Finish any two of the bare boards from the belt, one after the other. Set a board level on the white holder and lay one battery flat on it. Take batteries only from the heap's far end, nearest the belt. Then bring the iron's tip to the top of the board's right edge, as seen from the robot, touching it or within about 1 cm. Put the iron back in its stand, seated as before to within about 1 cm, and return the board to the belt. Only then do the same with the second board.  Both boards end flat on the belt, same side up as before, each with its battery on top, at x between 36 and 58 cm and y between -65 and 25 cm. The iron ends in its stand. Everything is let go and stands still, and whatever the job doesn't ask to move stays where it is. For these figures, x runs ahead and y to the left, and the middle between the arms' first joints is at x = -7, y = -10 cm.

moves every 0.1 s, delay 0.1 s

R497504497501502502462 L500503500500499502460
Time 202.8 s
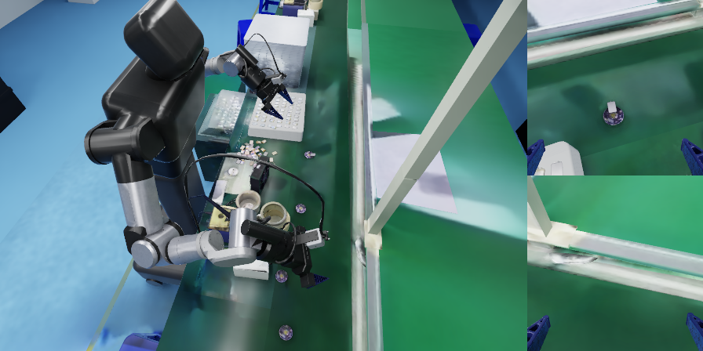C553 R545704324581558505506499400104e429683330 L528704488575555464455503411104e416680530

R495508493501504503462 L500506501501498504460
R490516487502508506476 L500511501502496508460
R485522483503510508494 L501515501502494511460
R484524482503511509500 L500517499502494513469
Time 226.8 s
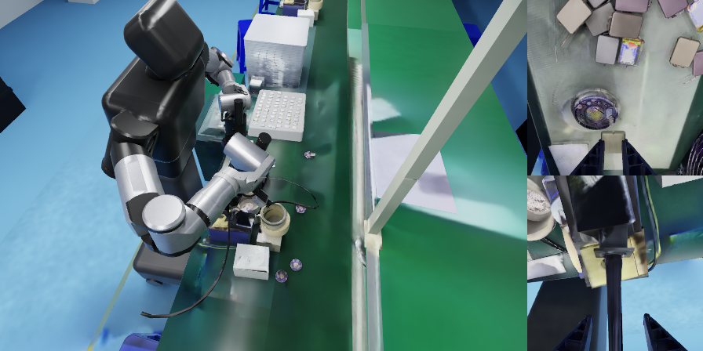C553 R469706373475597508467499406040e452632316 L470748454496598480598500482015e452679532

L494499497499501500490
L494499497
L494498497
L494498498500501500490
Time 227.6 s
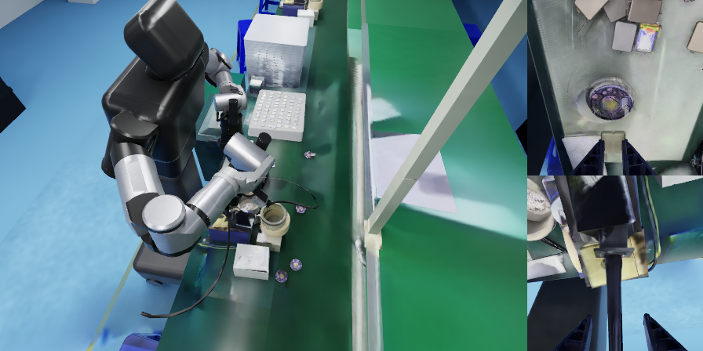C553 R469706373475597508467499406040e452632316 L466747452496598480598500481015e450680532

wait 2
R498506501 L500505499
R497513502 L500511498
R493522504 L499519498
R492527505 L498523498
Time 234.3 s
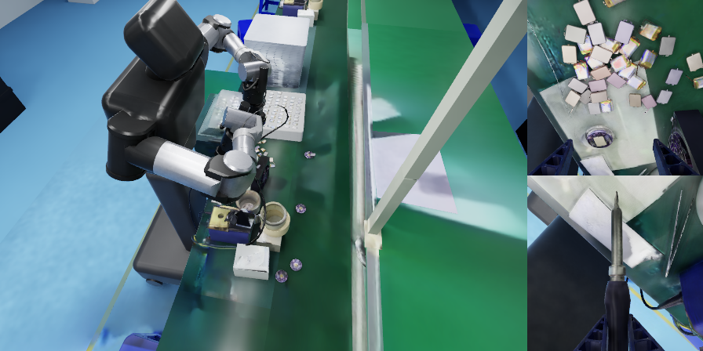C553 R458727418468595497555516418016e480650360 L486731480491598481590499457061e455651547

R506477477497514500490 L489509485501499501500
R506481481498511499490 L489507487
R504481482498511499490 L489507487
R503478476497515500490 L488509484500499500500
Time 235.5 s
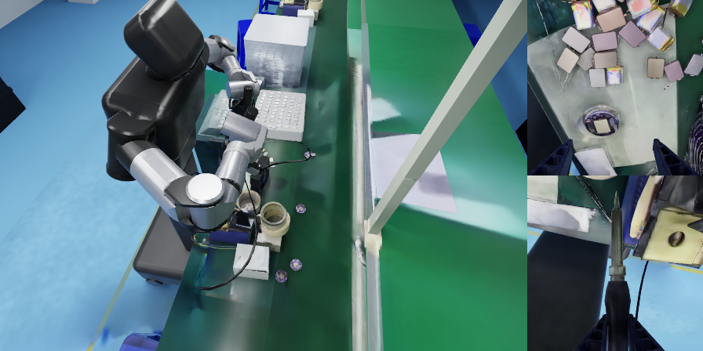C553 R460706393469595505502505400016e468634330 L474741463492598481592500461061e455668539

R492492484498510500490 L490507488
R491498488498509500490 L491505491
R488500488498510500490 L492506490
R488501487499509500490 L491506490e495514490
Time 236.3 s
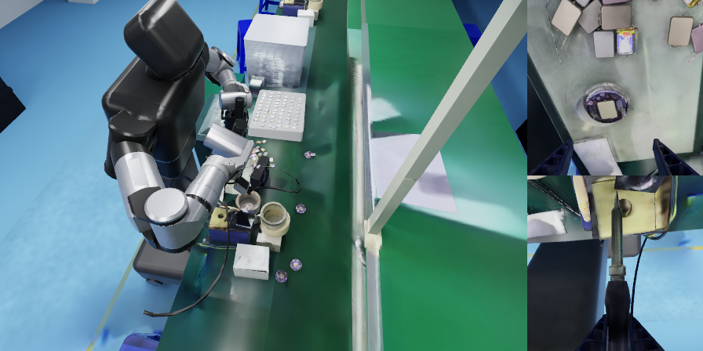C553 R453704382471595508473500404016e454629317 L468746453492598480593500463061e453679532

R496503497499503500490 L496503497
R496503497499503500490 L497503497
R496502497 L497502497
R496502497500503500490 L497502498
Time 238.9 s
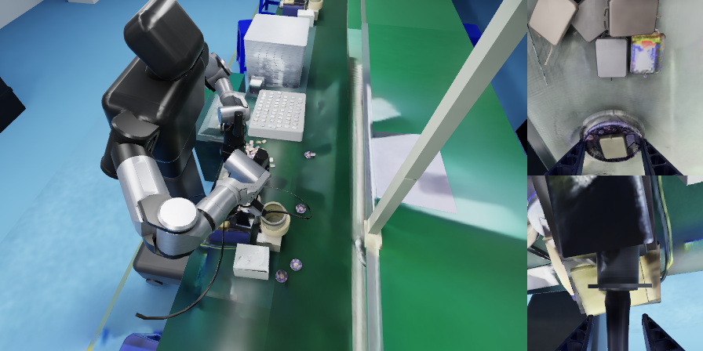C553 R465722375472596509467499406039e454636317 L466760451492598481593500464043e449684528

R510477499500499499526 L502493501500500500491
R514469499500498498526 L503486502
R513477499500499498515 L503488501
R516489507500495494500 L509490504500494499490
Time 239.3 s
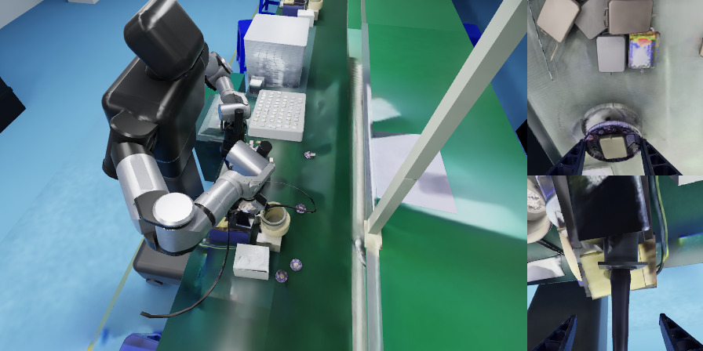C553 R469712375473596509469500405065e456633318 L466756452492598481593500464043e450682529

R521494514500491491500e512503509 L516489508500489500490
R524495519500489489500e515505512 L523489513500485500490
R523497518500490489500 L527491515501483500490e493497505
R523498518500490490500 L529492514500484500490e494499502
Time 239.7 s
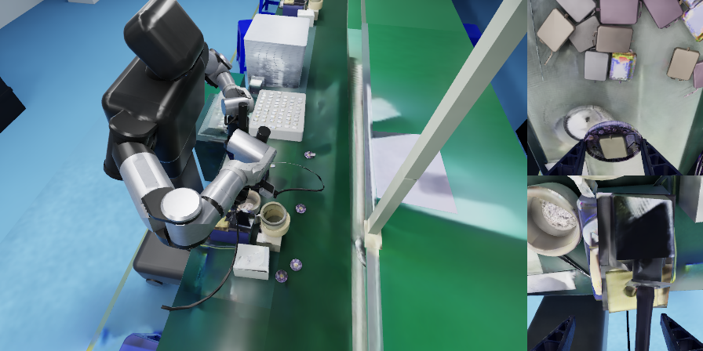C553 R478711381486599505482503402065e461633322 L475752456496598480599500483043e449681531

R524499519500490491500 L530493512500484500490
R524501519500491491500 L532494511500484499490
R524503517500491491500 L532494510500485499490
R524504517500491492500 L533494507500486500490
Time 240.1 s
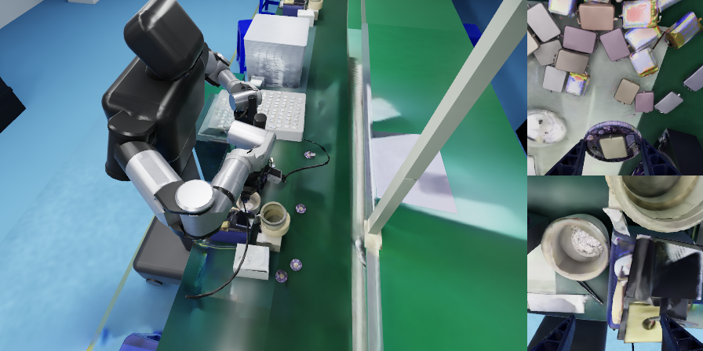C553 R488712389499600504496504400065e466634328 L487750461501598479600500506043e450680532

R524504517500492492500 L534495506500486500490
R525506516500493492500 L534496504500487500490
R525507515500493493500 L533497504500487500490
R524508514500493493500 L534497502500488500490
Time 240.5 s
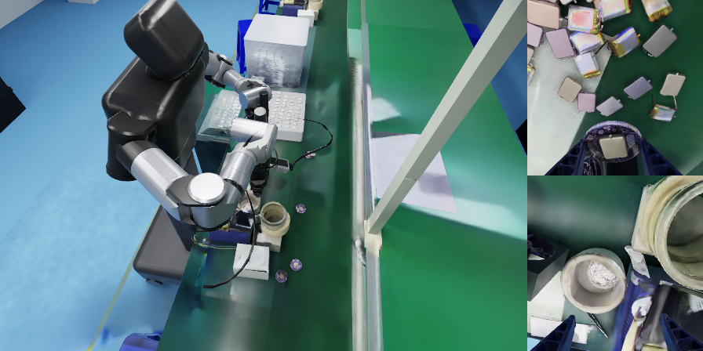C553 R498714395510599505508504400065e471636334 L501748463505598480597500525043e454681529

R525509513500494493500 L534498501500489500490e514508486
R524512512500494494500e506513511 L534498499500489499490e515508484
R524513511500494495500e505514511 L534499499500489500490
R523514510500495495500 L534500498500491500490
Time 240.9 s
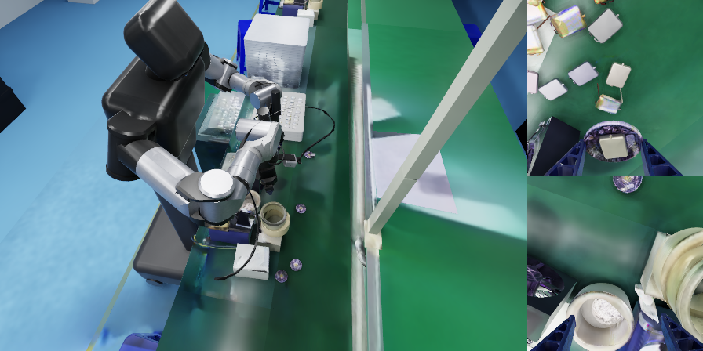C553 R508719400518598506518503402065e474640339 L515747464508598481592500540043e460683524

R524515508500496495500 L534501497500491500490
R522518506500496496500 L534502496500491500490
R523519504500496496500 L534502495500492500490
R522520502500496496500 L534503494500493500490
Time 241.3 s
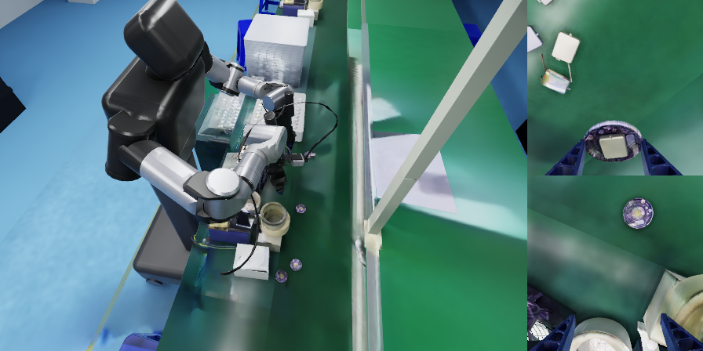C553 R518725404525596508525502403065e475644343 L529748463510598483586500551043e468684517

R521520501500497497500 L533505494500493500490
R519522499500498498500 L532506493500494500490
R520523498500498497500 L532507492500494500490
R519524495499498498500 L531510492500495500490
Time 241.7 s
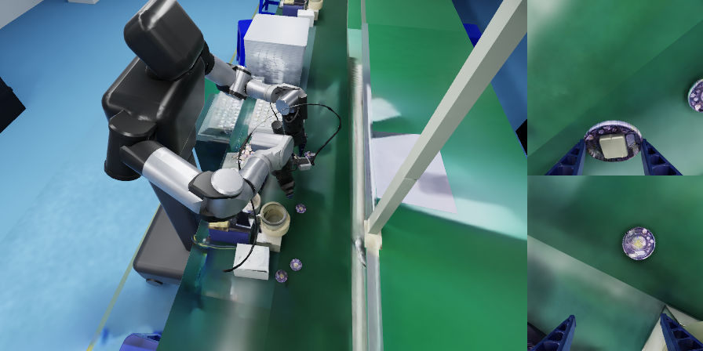C553 R527734404530595510529501404065e476649346 L542750460512598484581500559043e476683509

R517524494499498498500 L530513493500496500490
R517524492 L520519495
R515525491500499499500 L510523497500498500490
R512519493e497515505 L502520499
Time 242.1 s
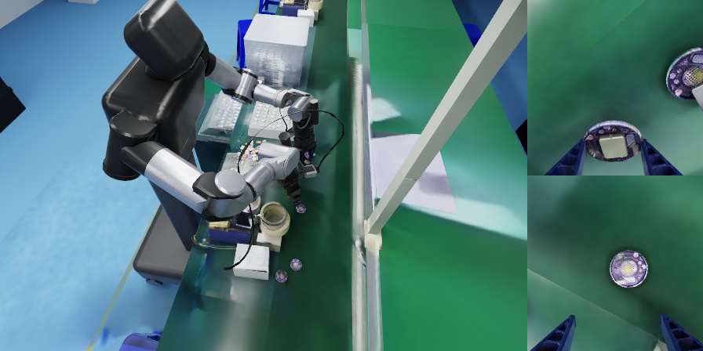C553 R534743402532594510532500405065e476654349 L551758459513598484578500563043e482682502

R509515494e497513504 L500514499
R505507498 L500507498500500500509
R502502499 L500502498
L501500498500501500515
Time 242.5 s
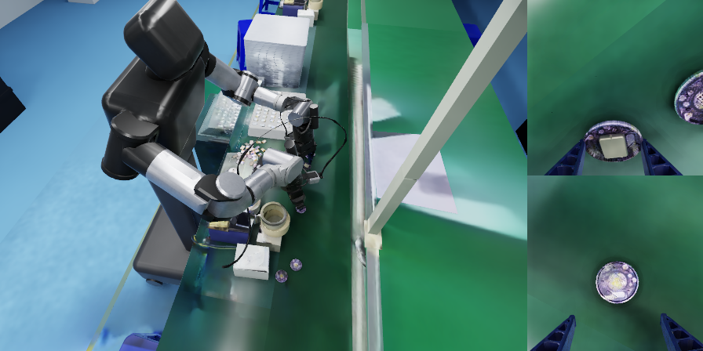C553 R536747400532594510532499405065e475657350 L551761459513598484578500563043e482682500

L500499498500501500515
L499494498500500500509
L499489498
L500483501
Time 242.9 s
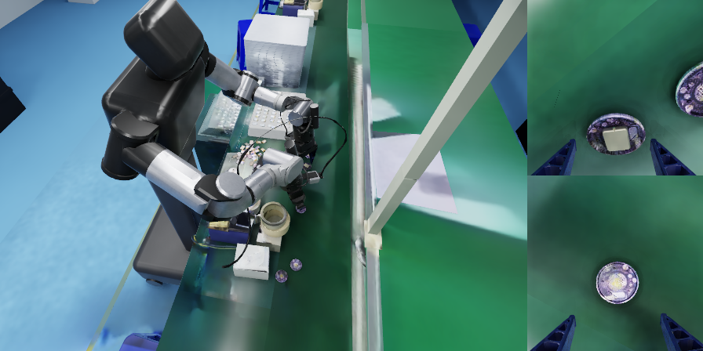C553 R536747400532594510532499405065e475657350 L551759458513598484578500563057e482682500

L500481501
L501482500e499500501
L501485500e499501500
L500490499
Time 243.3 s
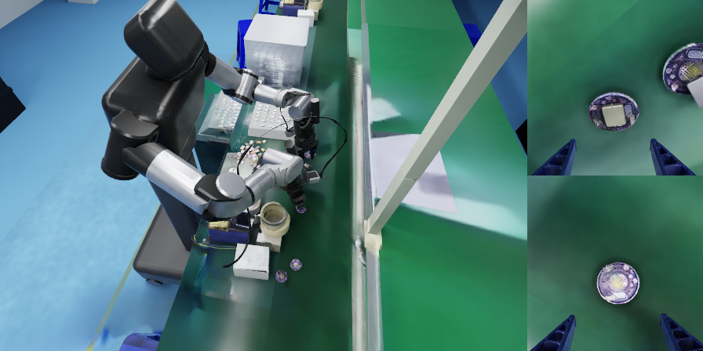C553 R536747400532594510532499405065e475657350 L551752459513598485578499563057e482681502

L499493500
L500493501
L501493501
L501493501
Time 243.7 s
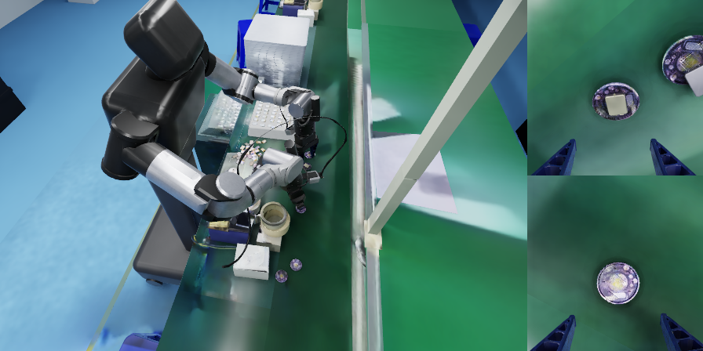C553 R536747400532594510532499405065e475657350 L551749458513598484578500563057e482681502

L501493501
L501494500
L501494500
L500495500
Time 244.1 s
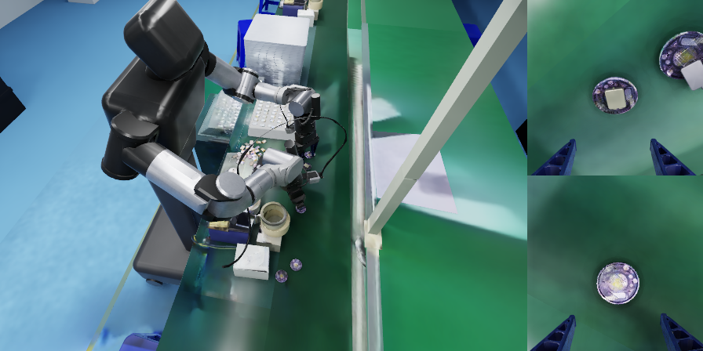C553 R536747400532594510532499405065e475657350 L551747458513598484578500563057e483681502

L501497501
hold
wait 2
R503506500
R505512501
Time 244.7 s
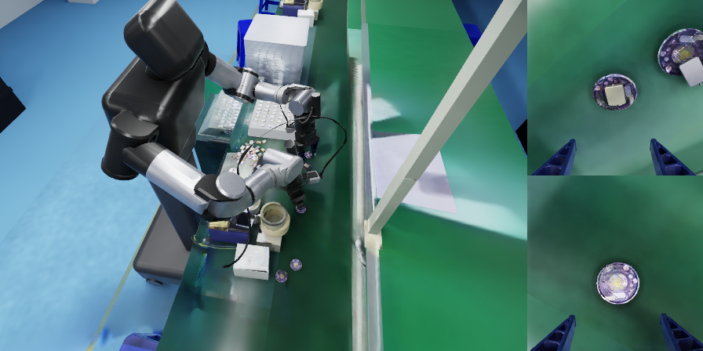C553 R536748400532594510532499405065e475658352 L551747458513598484578500563057e483680502

R507521502
R508526502
R506523500500500500491
R504518498500500500491
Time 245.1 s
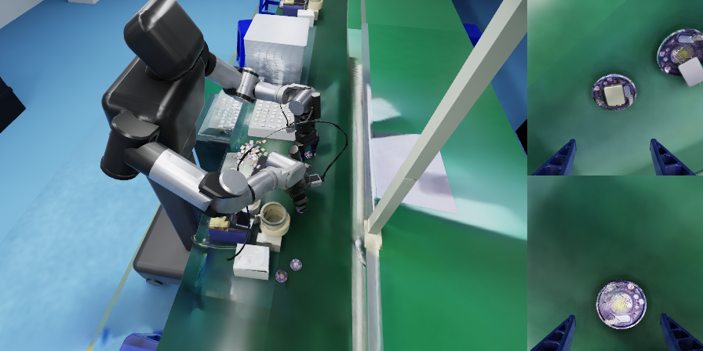C553 R540756402532594511532500405062e475662357 L551747458513598485578500563057e483680502

R502514498500500500494 L498500501500502500470
R500513500 L497500501500504500470
R499508499499501500487 L494501503500507500482
R499503499499500500487 L491502505500510500500
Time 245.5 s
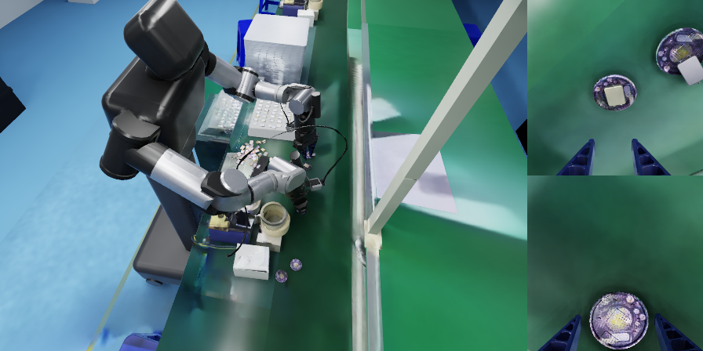C553 R540761402532594511532500405051e475664359 L550746459512598483582500558028e482680504

R500501499500500500481 L489503506500512500500
R499501499500500500487 L488503506500514500500
R498493499500500500490 L488503506500514500500
R497484500500500500490 L488502507500514501500
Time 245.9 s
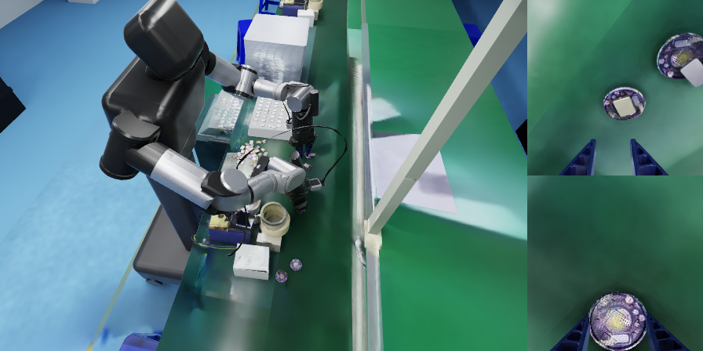C553 R540761402532594510532500405043e475663358 L546747461509598481591499541028e481680507

R492475505500496500490 L489502506500512501500
R485470510500493500490 L491503505501510500500
R482470511500492500490 L491503504501510500500
R480471513500491500490 L491502504500510500500
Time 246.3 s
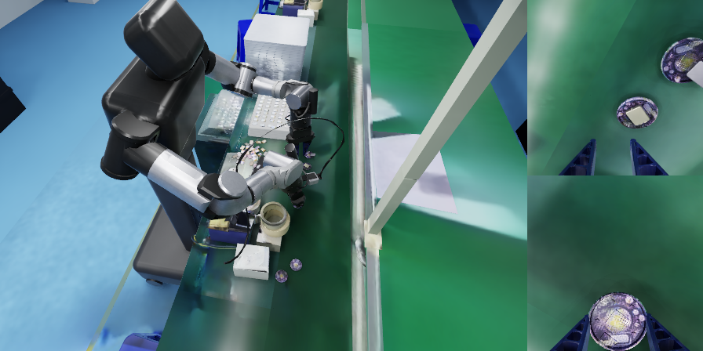C553 R534750404531594512539499408043e475659352 L542747463505598480597500525028e480679510

R478471513500491500490e497492485 L492502505500509500500
R477471514501491500490e497493487 L492502504500509501500
R486482510501494500490 L494502502500506501500
R485483509500493500490 L495502503500505500500
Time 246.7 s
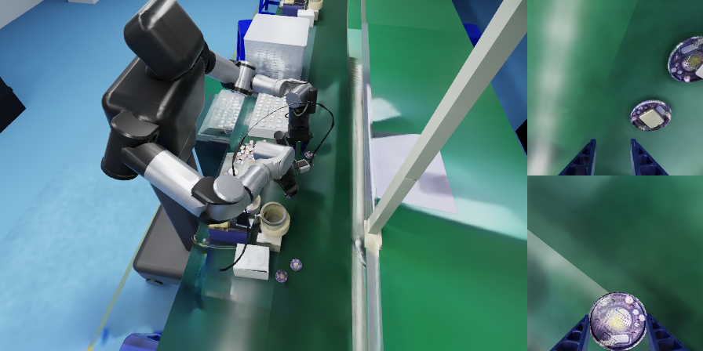C553 R527741408530594516548499412043e474656347 L540747464503598479599500514028e480678512

R479479511500491500490 L493502503500508500500
R476474514500490499490 L491502504501509500500
R485483509500494500490 L494502503501506500500
R484485510501493500490 L493502504500508500500
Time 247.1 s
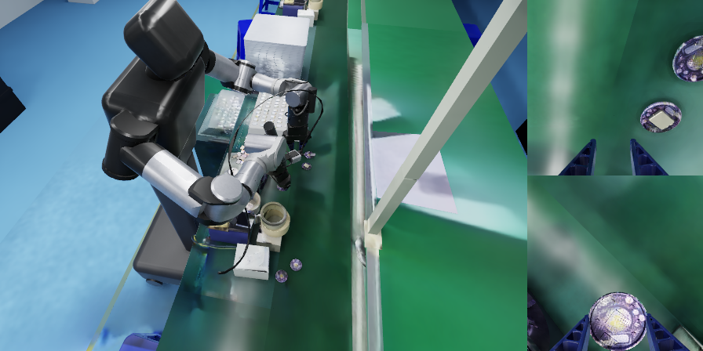C553 R519733412528594519558500418043e474652344 L538748466501598480600499503028e479678513

R478481511500491500490 L490502505500512501500
R483485510500493500490 L492502505500508501500
R484487510500493499490 L492502504500508500500
R477485511500491500490 L490502505500512500500
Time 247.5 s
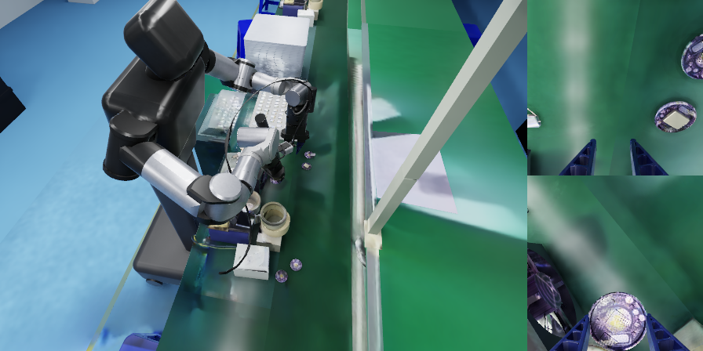C553 R512727416526594522566499425043e475649344 L535748467498598479599500488028e479677515

R472483515500489500490 L488503506500514500500
R472485515500488499490e501501502 L487503507501514500500
R471489516500488500490e501504504 L487503507501514501500
R469492518500488500490 L487502506500515501500
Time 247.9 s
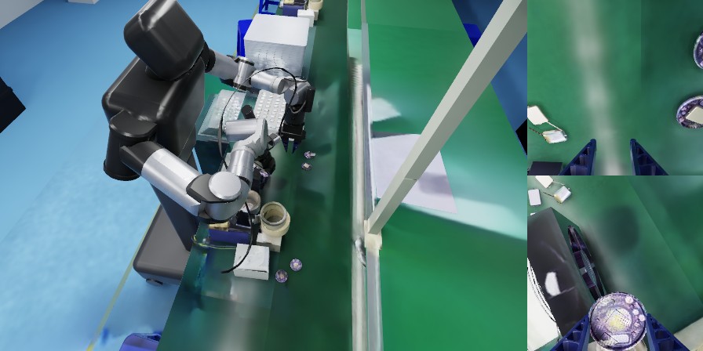C553 R500721422522594525577499436043e475648344 L530748470494598481595500467028e478676517

R469496517500488500490 L488502506500514500500
R469499517500488500490 L488503506500514500500
R470505516500487500490 L487503506500514501500e501493507
R470509516500486500490 L488502507501514501500e502492507
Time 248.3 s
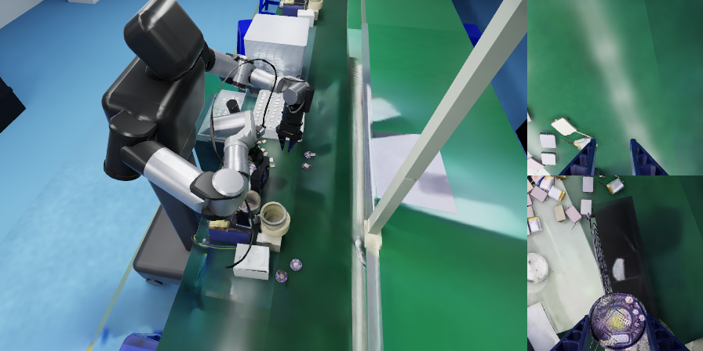C553 R488721429517594529587499451043e476650348 L525749472489598482586500448028e478675519

R472515514500486500490 L490502507501515499500
R473518514500486500490 L488502505500515500500
R475522513500487501490 L487502506500514501500
R477524512500487501490e496519510 L488502506500514500500
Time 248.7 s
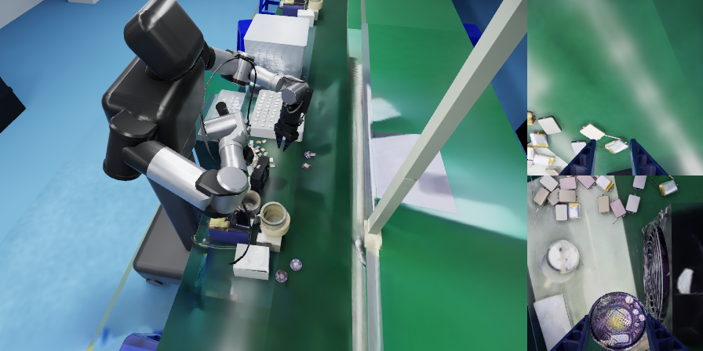C553 R478728435511594532595499469043e476655352 L521749475486598485572500431028e478673521

R481527509499487501490e495520509 L488503507500514500500
R482528509499486501490 L487503507501514501500
R490517505500492500490 L491502504501508501500e502493505
R492515503500494500490 L493501502500507500500e502492505
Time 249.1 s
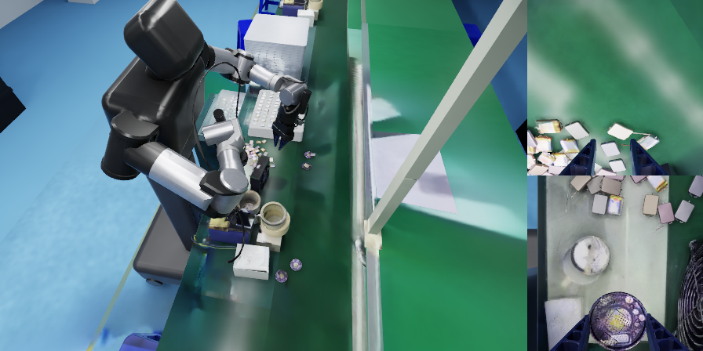C553 R472737439505594533599499485043e475661356 L516750477483598488559501420028e478671523

R492517504500492500490 L495501503500508499500
R491518504499492501490 L494501502500508500500
R494513502500494500490 L495502502500506500500
R495510502500496500490 L496501502500504500500
